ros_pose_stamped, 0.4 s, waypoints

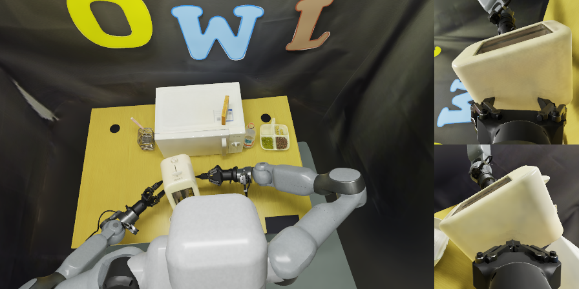R 380 39 202, 9 97 -22, 77 7 63, 0. L 352 182 204, 66 -75 -6, -11 -2 -99, 89. Camera 1 -41 1356, 42 -2 -91, -7 -100 -1
right_pose: {position: {x: 0.3795, y: 0.0388, z: 0.2019}, orientation: {x: -0.361, y: -0.694, z: -0.577, w: 0.235}}
right_gripper: {position: 0.0000}
left_pose: {position: {x: 0.3516, y: 0.1821, z: 0.2035}, orientation: {x: -0.289, y: 0.667, z: -0.654, w: 0.208}}
left_gripper: {position: 0.0894}

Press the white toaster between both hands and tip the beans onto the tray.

right_pose: {position: {x: 0.3725, y: 0.0752, z: 0.2071}, orientation: {x: -0.272, y: -0.705, z: -0.616, w: 0.222}}
left_pose: {position: {x: 0.3440, y: 0.1975, z: 0.2075}, orientation: {x: -0.241, y: 0.649, z: -0.666, w: 0.279}}
left_gripper: {position: 0.0882}
